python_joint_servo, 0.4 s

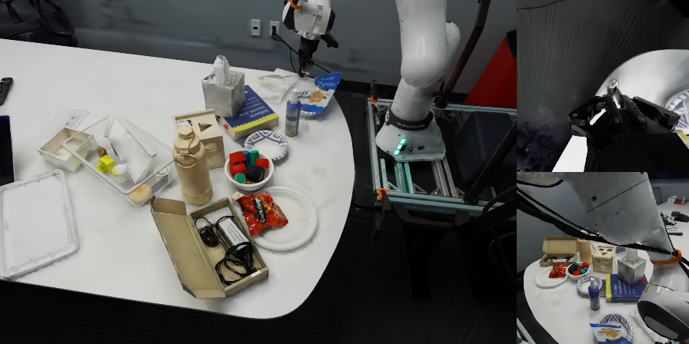R joints -25 30 -23 -128 45 152 -109, 353 -403 28, 12 5 -99, -38 92 0, 16. Camera 319 928 857, 11 -66 -74, -99 -16 0
arm.servo_j([-0.428, 0.525, -0.397, -2.232, 0.788, 2.659, -1.894])
arm.gripper.move(0.016)

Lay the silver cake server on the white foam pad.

arm.servo_j([-0.431, 0.517, -0.393, -2.238, 0.791, 2.663, -1.898])
arm.gripper.move(0.000)
